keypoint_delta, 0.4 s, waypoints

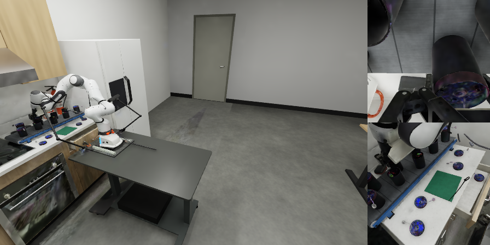R -1492 780 1608, -41 90 16, -36 0 -93, 62. Camera 1081, 0 45 89, 100 0 0

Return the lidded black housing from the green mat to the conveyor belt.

R495506508491502462519502537
